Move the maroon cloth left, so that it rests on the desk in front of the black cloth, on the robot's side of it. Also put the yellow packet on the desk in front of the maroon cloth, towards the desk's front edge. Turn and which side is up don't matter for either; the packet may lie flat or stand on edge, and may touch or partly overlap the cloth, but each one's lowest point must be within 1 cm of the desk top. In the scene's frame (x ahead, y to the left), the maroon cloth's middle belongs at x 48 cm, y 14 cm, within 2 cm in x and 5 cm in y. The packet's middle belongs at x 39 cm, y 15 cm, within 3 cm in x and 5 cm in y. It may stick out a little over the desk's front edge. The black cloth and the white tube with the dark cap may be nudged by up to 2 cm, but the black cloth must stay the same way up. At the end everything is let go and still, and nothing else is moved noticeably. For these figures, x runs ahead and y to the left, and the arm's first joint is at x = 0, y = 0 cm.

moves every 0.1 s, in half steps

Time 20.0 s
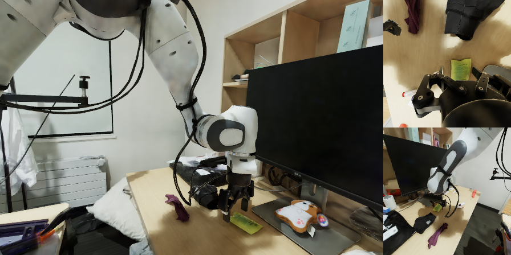C508 R537592388498600499577502564088e456451353

R520538513
R522528514
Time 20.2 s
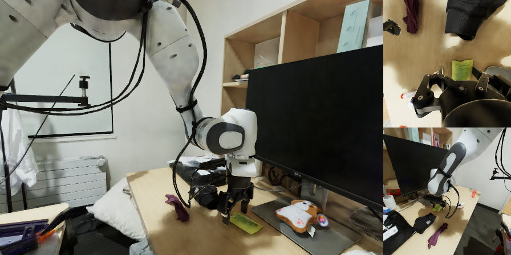C508 R537593388498600499577502564088e456452353

R524522515
R524520515
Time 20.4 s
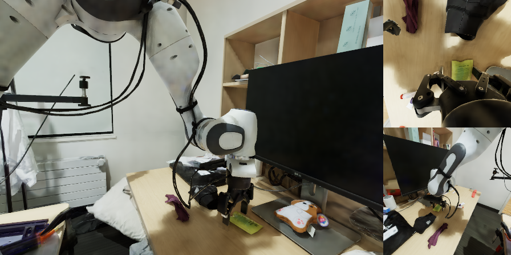C508 R537593388498600499577502564088e456452353

R522518514
R522520514
R522520514
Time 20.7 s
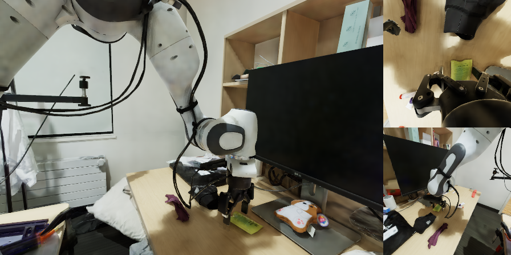C508 R538594389499600499577501564088e457452353

R519518512
R514516508
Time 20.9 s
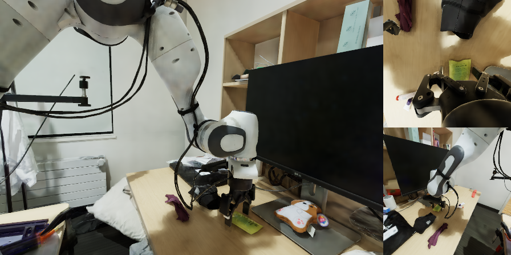C508 R539595389499600500577501564088e458454354

R507508507501500498481
R502502504500500500481
